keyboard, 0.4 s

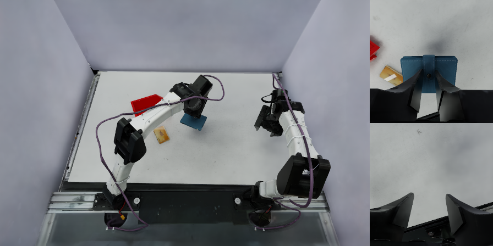R 362 808 445, 16 93 32, 89 0 -45, 60. L 47 790 521, 22 88 43, 89 -1 -45, 20. Camera 946, 0 86 51, 100 0 0

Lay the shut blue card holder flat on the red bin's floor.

L> a66 w38 q17 x11
